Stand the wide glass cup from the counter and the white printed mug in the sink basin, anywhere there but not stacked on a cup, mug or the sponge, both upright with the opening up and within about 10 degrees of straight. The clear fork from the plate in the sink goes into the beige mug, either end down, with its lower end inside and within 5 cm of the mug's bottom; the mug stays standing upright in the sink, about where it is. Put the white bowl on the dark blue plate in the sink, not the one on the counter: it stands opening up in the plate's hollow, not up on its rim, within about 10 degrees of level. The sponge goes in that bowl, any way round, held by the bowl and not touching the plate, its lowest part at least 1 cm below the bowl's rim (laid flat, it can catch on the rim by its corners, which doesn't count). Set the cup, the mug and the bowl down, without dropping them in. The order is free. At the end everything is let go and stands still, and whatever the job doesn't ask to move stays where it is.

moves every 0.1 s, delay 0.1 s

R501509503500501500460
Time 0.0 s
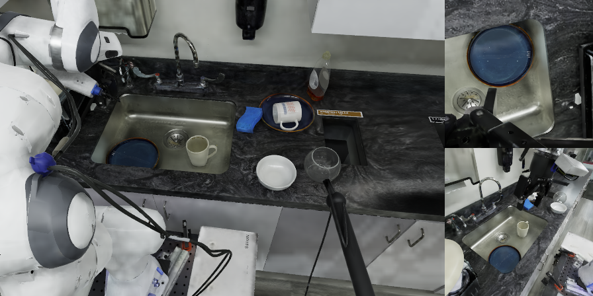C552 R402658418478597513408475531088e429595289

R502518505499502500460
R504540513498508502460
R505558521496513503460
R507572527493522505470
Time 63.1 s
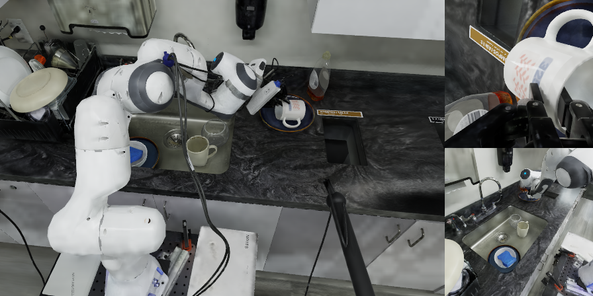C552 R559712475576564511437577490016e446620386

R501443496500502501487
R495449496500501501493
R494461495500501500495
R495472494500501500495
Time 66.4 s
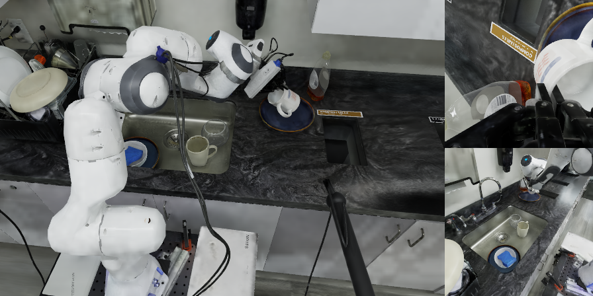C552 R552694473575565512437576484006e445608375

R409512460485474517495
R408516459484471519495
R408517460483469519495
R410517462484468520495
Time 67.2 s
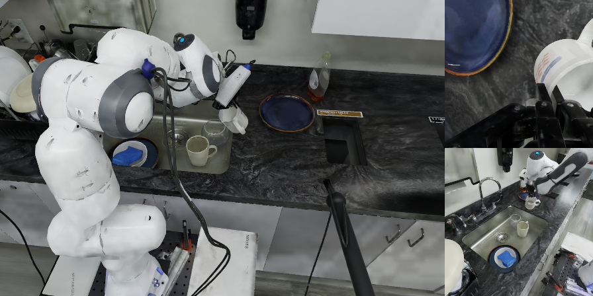C552 R506703458542589519441543432006e441592348

R414507469483468518495
R412507470484468518495
R411512470484469518495
R412517471485470517495
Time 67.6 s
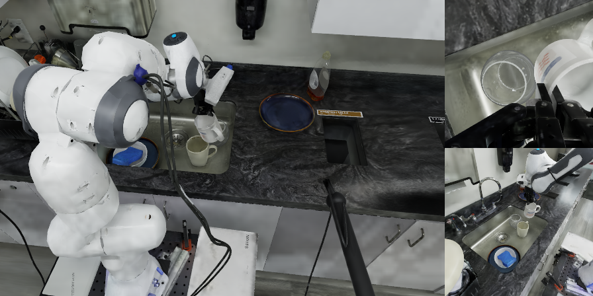C552 R483706450522597513458521412006e440590341

R418529473486473516495
R424540474488475515495
R437555478490481512495
R449568481492485509495
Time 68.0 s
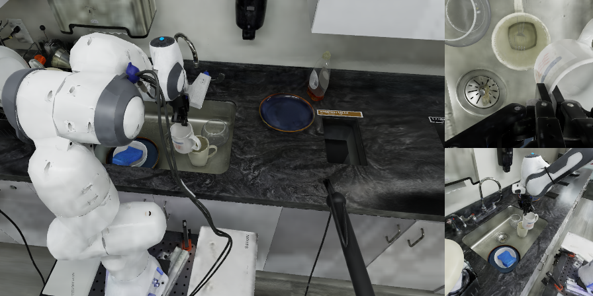C552 R459714444507600503480504402006e438590341

R464579488496490506495
R475586494498494504495
R486583497499496502495
R492577498
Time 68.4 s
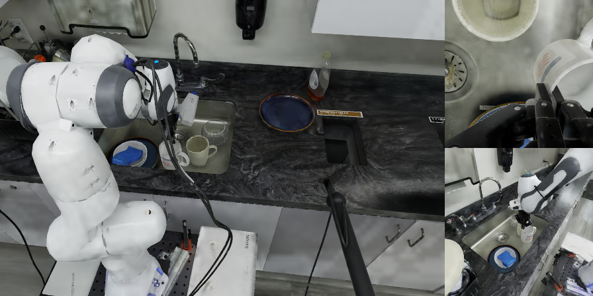C552 R448735439501600498489499401006e434593352

R497559500
R499543501
R501527503
R501516504
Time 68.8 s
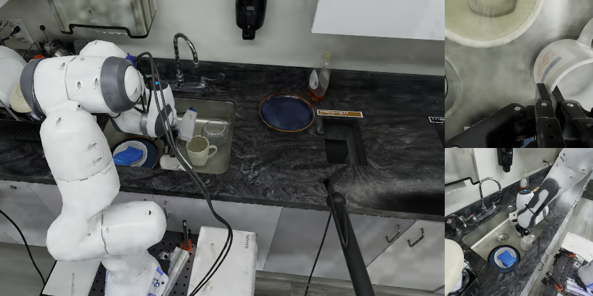C552 R447751438502600497490497401006e430599365

R500510504
R499507503
R499506502
R499506501
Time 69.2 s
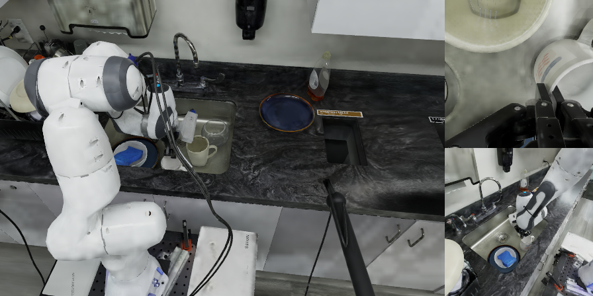C552 R447754439502600497490498401006e430601367

R499506501
R499506501
R499506500
R499506500
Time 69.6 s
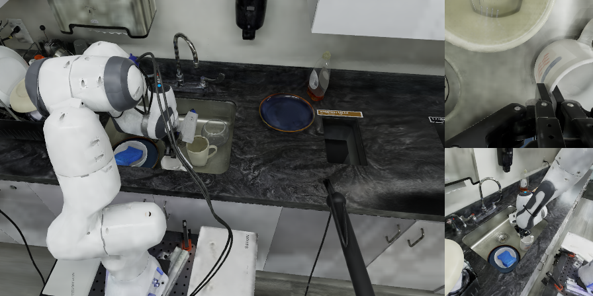C552 R447754439501600498490498400006e431601367

R499506499
R499506499
R499506499
R499503499500500500526
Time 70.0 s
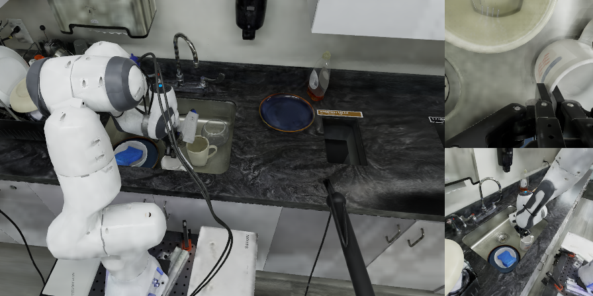C552 R447754439500600498491498400006e431601367

R499500499500500500527
R499500499500500500525
R499500498500500500515
R500491498500500500506
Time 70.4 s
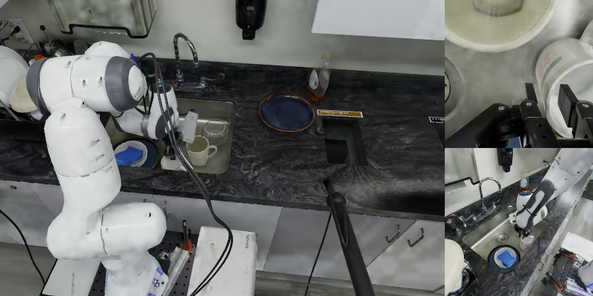C552 R447754440500600498491498400030e431601367

R500481498
R500458499
R500435498
R500415497
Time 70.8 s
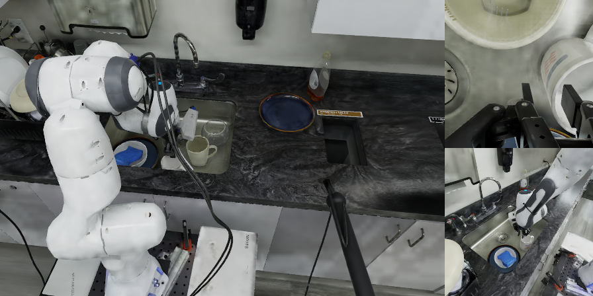C552 R447750442500600500492500400033e432600364

R499404495
R498407493498502500500
R498415491498502500500
R498439489497503499500
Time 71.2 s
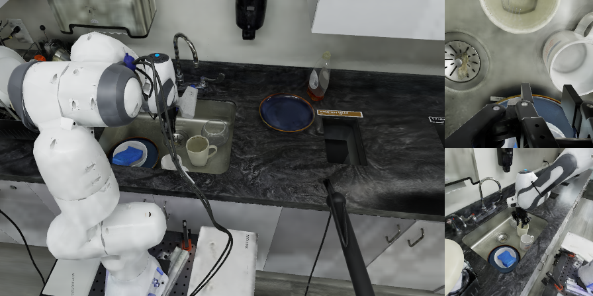C552 R448725445500600501493501400033e435592349

R499459488497503499500
R500480488496503499500
R500492488496502498500
R501498489496502498500
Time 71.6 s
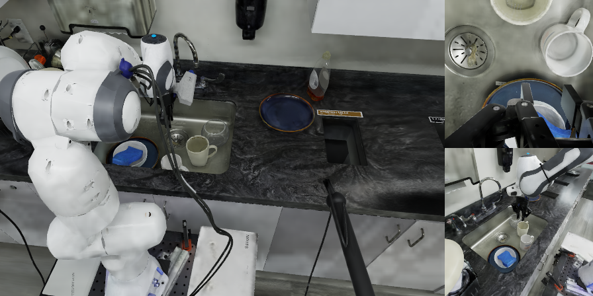C552 R447712445499600502492502400033e436590340

R501499489496502498500
R501499489496502498500
R501499490496502498500
R500498492497502499500
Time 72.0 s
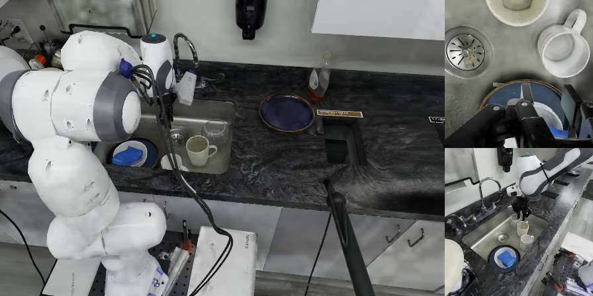C552 R447712444500600500492500400033e437590340

R499497495
R500497497
R500497498
hold
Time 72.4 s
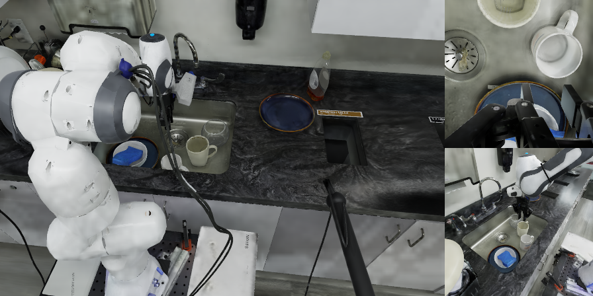C552 R447712443500600498491498400033e437590340

hold
hold
hold
hold
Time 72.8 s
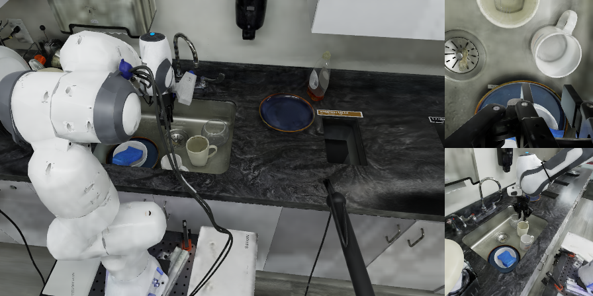C552 R448711442500600498490498400033e437590339

hold
hold
hold
hold
